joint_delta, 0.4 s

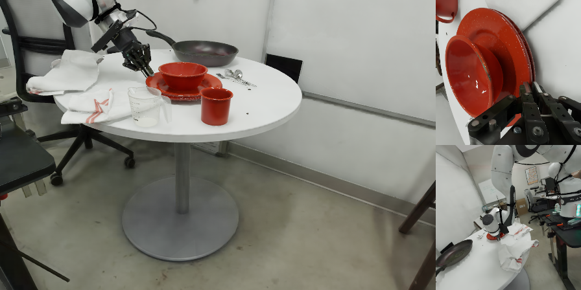R joints 27 52 -23 -106 -53 150 42, 632 -29 39, 22 -61 -76, -26 71 -65, 9. Camera -1 -801 357, 70 50 -52, 62 -78 7

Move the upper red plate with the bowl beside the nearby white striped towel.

R595549442526452397597491
